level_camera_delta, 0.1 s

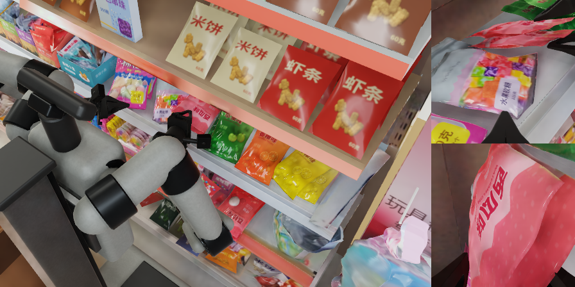R -83 1012 947, 33 25 91, -9 97 -24, 50. L -279 973 970, 94 21 27, 19 34 -92, 0. Camera 1365, 0 77 64, 100 0 0

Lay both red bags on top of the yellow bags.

R488500466503498499501 L500500500500500500500
